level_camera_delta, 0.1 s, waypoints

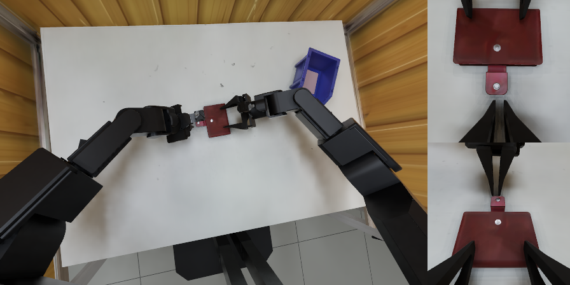R 120 581 122, -84 53 -15, -18 -2 98, 60. L 5 597 94, 55 83 10, 19 -1 -98, 10. Camera 612, 14 99 6, 99 -14 0

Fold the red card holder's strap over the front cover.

R503511497499501497501 L500499502500500500499
